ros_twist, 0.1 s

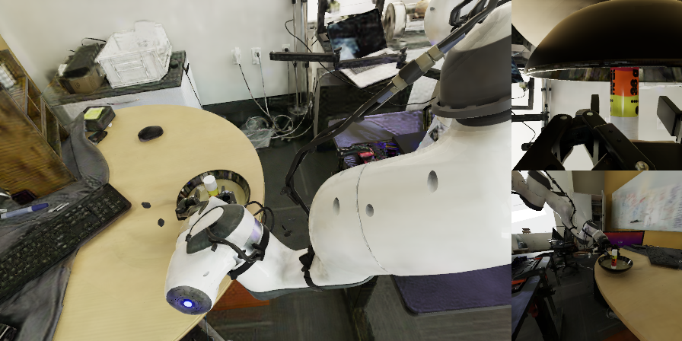R 563 -49 90, 0 -93 -36, 100 -1 0, 63. Camera 432 450 634, 1 -71 -70, -99 9 -11

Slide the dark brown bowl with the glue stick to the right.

twist: {linear: {x: 0.011, y: 0.071, z: 0.039}, angular: {x: 0.17, y: 0.00, z: 0.05}}
gripper: {position: 0.063}
